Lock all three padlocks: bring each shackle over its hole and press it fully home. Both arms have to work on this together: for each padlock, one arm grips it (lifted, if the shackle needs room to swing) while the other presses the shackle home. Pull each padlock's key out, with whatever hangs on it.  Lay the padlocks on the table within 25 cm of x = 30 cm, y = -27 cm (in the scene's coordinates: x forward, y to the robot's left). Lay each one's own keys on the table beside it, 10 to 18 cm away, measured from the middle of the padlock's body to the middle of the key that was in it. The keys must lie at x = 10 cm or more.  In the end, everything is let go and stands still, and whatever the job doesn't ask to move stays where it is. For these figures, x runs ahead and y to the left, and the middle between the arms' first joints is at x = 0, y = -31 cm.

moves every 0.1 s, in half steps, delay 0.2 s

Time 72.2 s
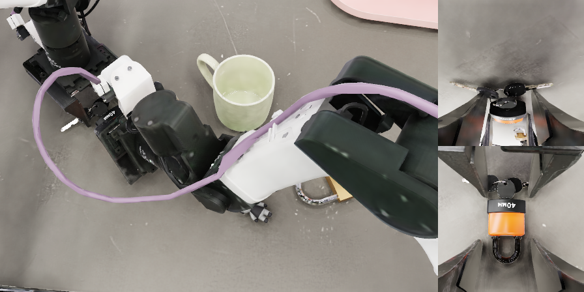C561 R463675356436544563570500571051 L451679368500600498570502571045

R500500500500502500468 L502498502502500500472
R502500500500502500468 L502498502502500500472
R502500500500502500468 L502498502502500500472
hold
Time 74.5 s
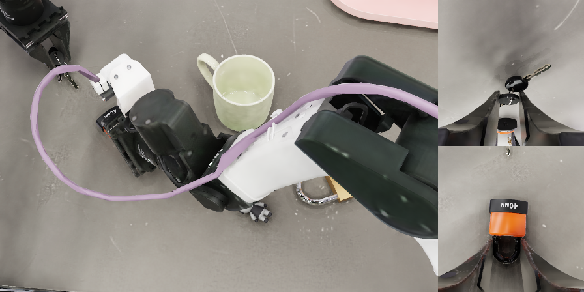C561 R463676356437545563571500571058 L431675389499600504568497573024

R519414479 L492520495490504499490
R517394481504498506500 L496518496492504499490
R507410487505498508500 L496518496492502499490
R501444488502498506500 L496518496494502498490
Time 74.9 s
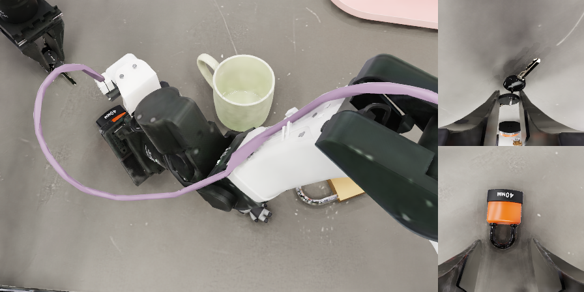C561 R467669354438547563571499570061 L429676389499600502570499571024

R497476490 L498518498494500498490
R497492488 L498518498494500498490
R495490490 L498514498
R493486490 L498504500
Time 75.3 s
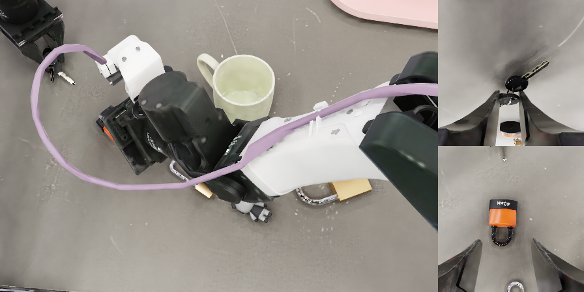C561 R468664354438545564571499570061 L429678389499600499570501571024

R493484492
R491482493 L502500504
R494482496 L502500504
R496484500 L502500504
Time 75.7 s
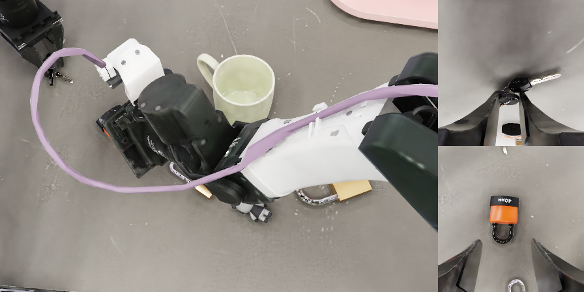C561 R468664353437546563571499571061 L429679388499600497570502571024

R498488500
R498496500
hold
hold
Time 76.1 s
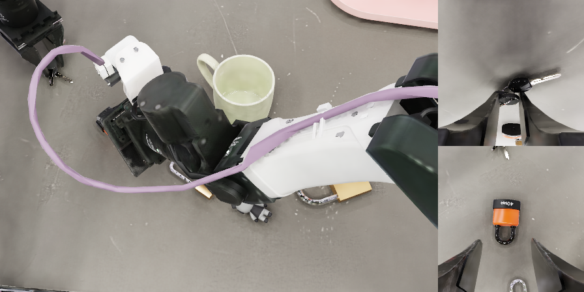C561 R467662353437544563571500571061 L429679388499600497570502571024

hold
R510490497495502508500 L502500502502500500522
R522478492487504515500 L500498502502500500522
R541452487476510528500 L500490502502500500521
R553424486467514540500 L502480498
R563410486459516547496 L502446498
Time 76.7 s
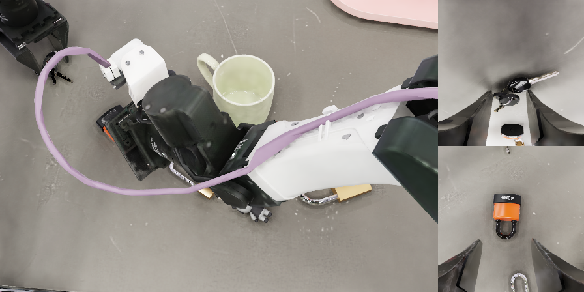C561 R470661350435545562571505570061 L429679388499600498570502571045

R569414483453518549500 L502412498
R566428475449514548492 L513386487500516498500
R566444467445512546495 L526376468500532498500
R568450465443510544492 L559396432500574494500
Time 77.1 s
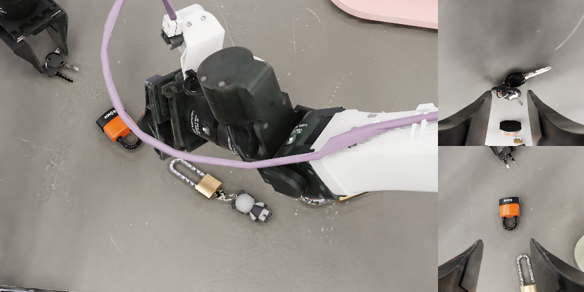C561 R480644348430537561572534560057 L429673391499600500571500571045

R568450463443510544495 L588416410501608492500
R570448463443508544492 L617440393503638488500
R570448463443508544495 L626460385501652488500
R570452463441506544493 L618472389503656486500
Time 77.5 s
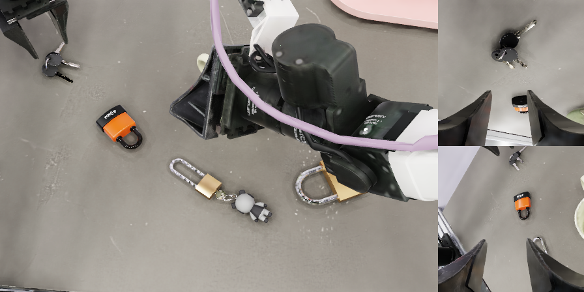C561 R492633344426533559564563545048 L437662383502600501592498539045

R567454461439504544500 L609478398507656485500
R567458459437502545500 L606480404511656483500
R567458457437500545500 L608484408515658481500
R569460457437498543500 L610488410516658477500
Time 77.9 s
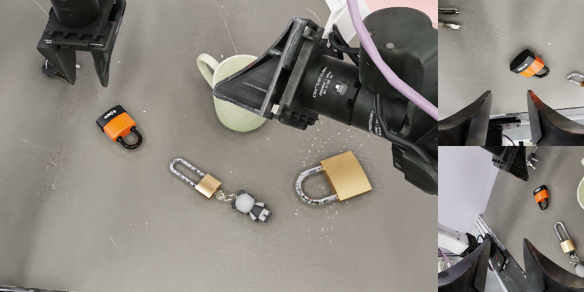C561 R504621341422526557547585525041 L455660366506600496594492466045

R569458457435496543500 L612494410516658475500
R555470462442494536500 L612502412516656475500
R542480465448492530500 L614506412516656473500
R518502473459490519500 L614510412516654471500
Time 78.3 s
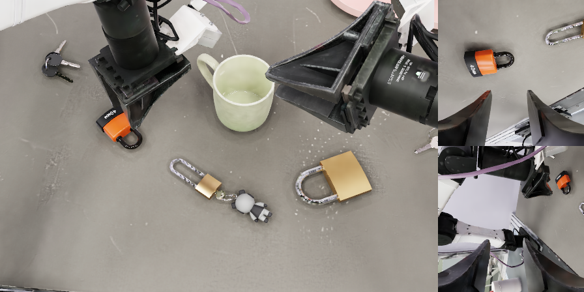C561 R517610337419520555526596504041 L472661352511599493544489411045

R505514482469490508500 L616512410514654469500
R497520490478492504500 L599516425512634471500
R498520498484494499500 L586520436510614473500
R498518502488496499500 L553518460507574479500
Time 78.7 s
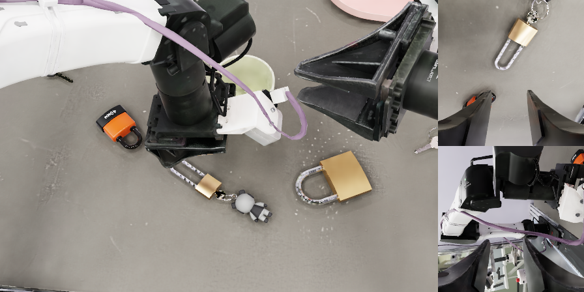C561 R519608333415519550518598493041 L488665339515598488471493404045

R500518504490498499500 L530514476503544486500
R498516506492500499500 L515508485499524490500
R500510504494500498500 L509504485498514494500
R500506502 L505502484496510496500
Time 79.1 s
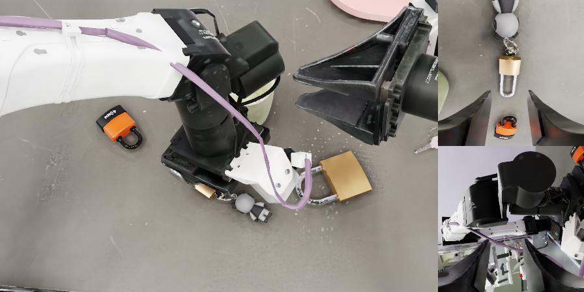C561 R519609333415521548518598489041 L494667336518598488445500416045

L503502482496506496500
L503502480494506496500
L503502480494504496500
L501500482496504498500
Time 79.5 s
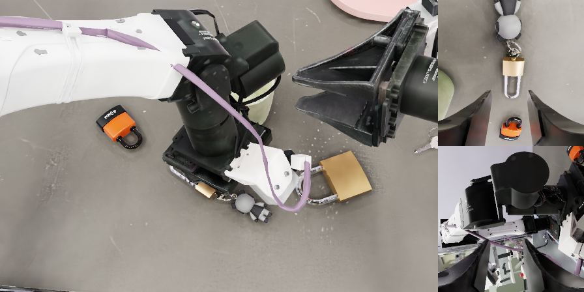C561 R519611333415523547519597487041 L494668336519597487444500417045

L503496486
L503494492
L504494496
L500494500
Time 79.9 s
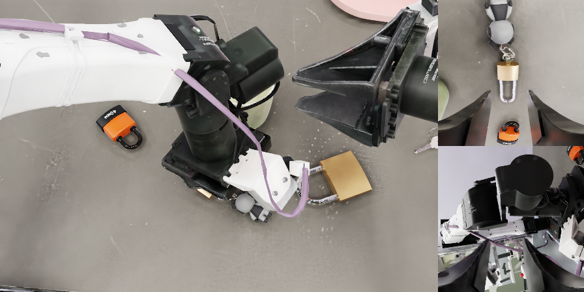C561 R519611333415523547519597487041 L495668334519597485442498418045

L500494502
L500494502
L500496502
hold
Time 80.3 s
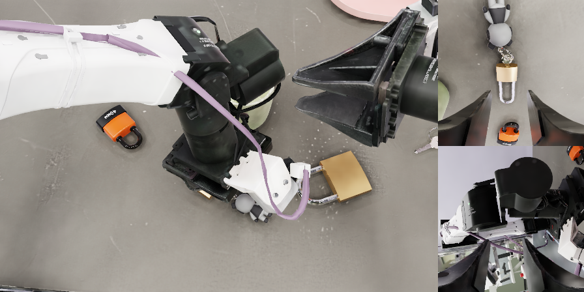C561 R519611333415523547519597487041 L495668334520597485442499419045

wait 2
L502512502500502500500
L506524502
L508536499500504500500
L508542499
L506546498
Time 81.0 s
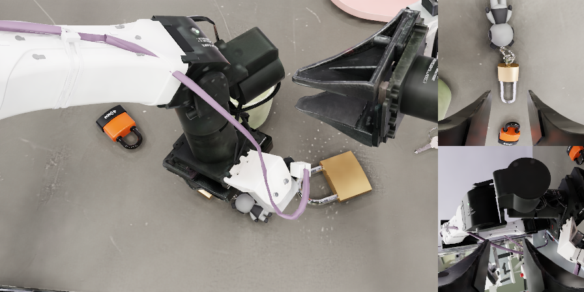C561 R519611333415523547519597487041 L495668334521597486442500419045

L504546500
L502546500496504504500
L502540498496504504500
L502540498496504504500
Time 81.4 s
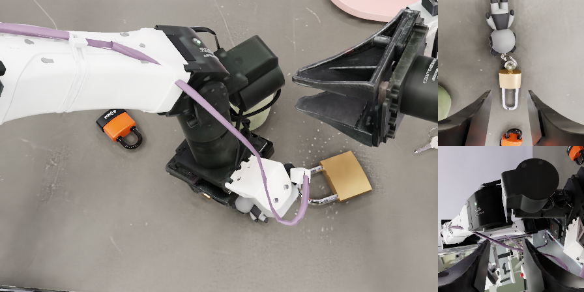C561 R519611333415523547519597487041 L496672334521597486441501419045

L500540496
L498540496496502504500
L498536496496502504500
L498530496496502504500
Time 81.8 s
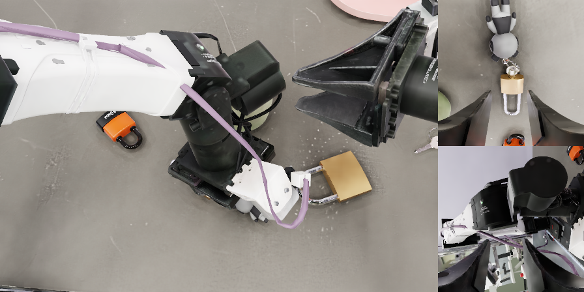C561 R519611333415523547519597487041 L496674334521597486440502420045

L498526496
L498524496496502504500
L496524494496500506500
L496524494496500506500
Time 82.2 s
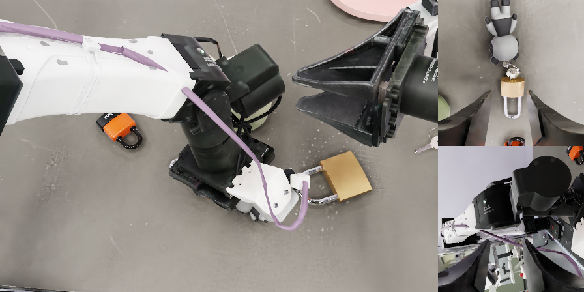C561 R519611333415523547519597487041 L497675334522597486440502420045

L496522494496500506500
L496514496
L498504500
L500500500
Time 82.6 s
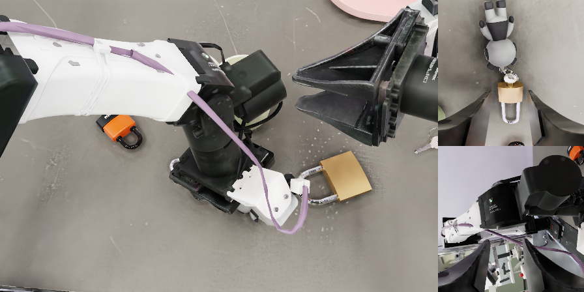C561 R519610333415522547519597487041 L496678334519597485440499420045

hold
hold
L500498500500500500460
L500498500500500500460
L500498500500500500468
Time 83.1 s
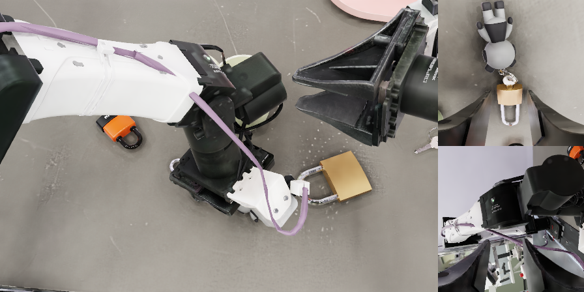C561 R519610333415522547519597487041 L496678334519597485440499420033

L500498500500500500472
L500498500500500500472
L500498502500500500472
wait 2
L500492500
L500488500
L498460502500496500490
L498432502500494500490
L491414511496462506490
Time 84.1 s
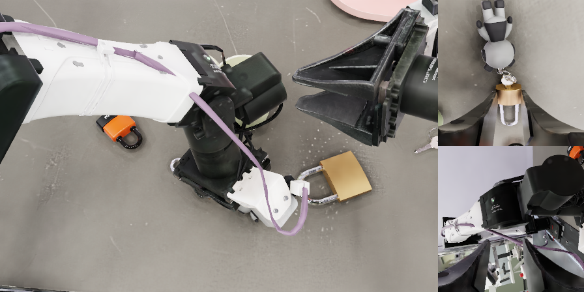C561 R519610333415522547519597487041 L496678334519597484440499420029

L483400517495430510490
L468404524491392517490
L452412525490366523490
L438422530488348527490
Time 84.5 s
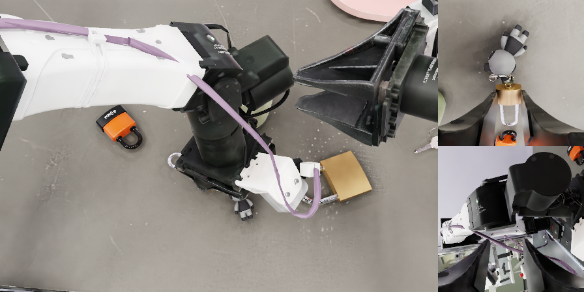C561 R519610333415522547519597487041 L497669334519597484456494410029

L436424531488340529490
L440424530490338527490
L444424530492336525490
R492508503 L444426528494336525490
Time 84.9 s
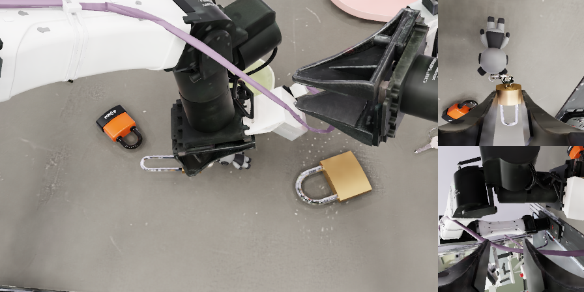C561 R519610333415522547519597487041 L489662338514598489525485404029

R484514505 L444426528496336522490
R457540511 L444428528498336522490
R433564517 L446430530501334520490
R413588518498500502500 L446432530501334520490
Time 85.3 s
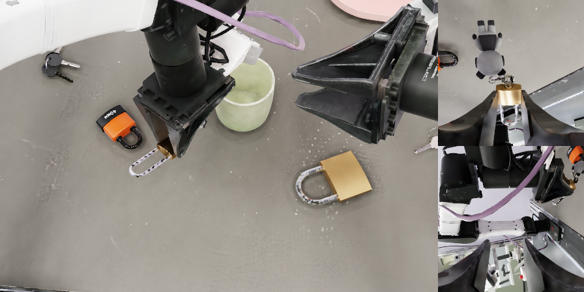C561 R516611335415522548519598490041 L481655342509599493589489456029

R411596524 L446436532503334520490
R412590530503506508500 L446438532505334520490
R414574530507508512500 L446442534507334520490
R420554528511508515500 L448446532509344517490
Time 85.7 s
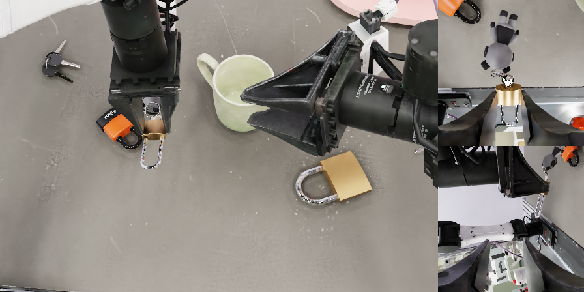C561 R504628337415527544523596485041 L476649345505600495598496520029

R425546523511508515500 L448450530509354517490
R451522516509506515500 L458460523509392513490
R473502510507506514500 L465470515507426512490
R490482505507504512500 L473478510507456510490
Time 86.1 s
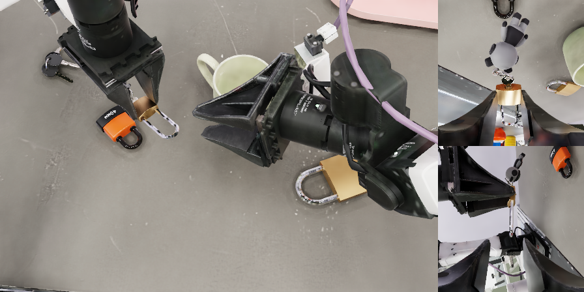C561 R492640341415525546521597486041 L471644349500600498565501576029

R494478498507502510500 L474480508507474508490
R496490494502500506500 L476480508507482508490
R495494492 L476480508506488506490
R495498490 L476480506506490506490
